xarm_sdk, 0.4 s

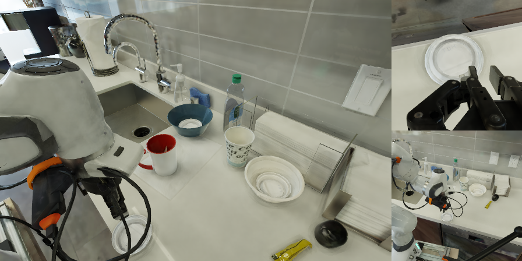R 285 -153 71, 1 0 -100, 26 96 0, 24. Camera 221 -464 497, 57 54 -62, 66 -75 -4
arm.set_servo_cartesian([285.1, -152.8, 70.6, 179.8, 0.5, 164.7])
arm.set_gripper_position(233)

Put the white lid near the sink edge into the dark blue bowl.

arm.set_servo_cartesian([284.9, -149.1, 40.9, 178.6, -0.3, 164.7])
arm.set_gripper_position(231)
